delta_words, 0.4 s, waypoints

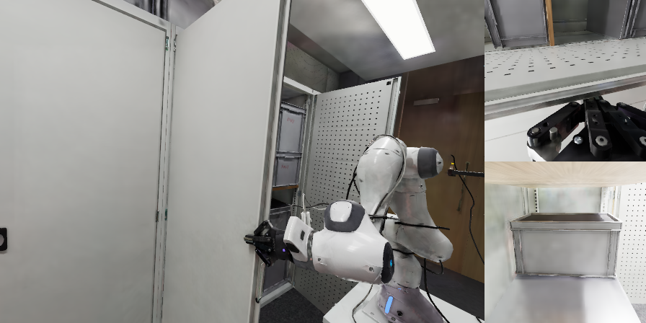R 44 281 521, -71 27 65, 14 96 -25, 0. Camera 854, 1 8 100, 100 -9 0

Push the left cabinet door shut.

R right 98 up 7 away 137 tipnear 9 cw 12 tipleft 2 close 1
